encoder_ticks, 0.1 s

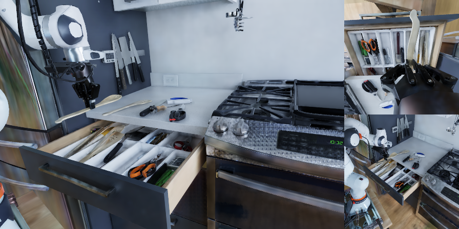R joints 35 -8 1 -139 -2 133 24, 391 275 99, 2 -2 -100, -21 98 -2, 19. Camera 39 -502 318, 68 65 -33, 68 -73 -6
2443,1959,2060,471,2020,3559,2324,19

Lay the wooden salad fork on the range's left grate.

2429,1964,2038,521,2030,3526,2272,0
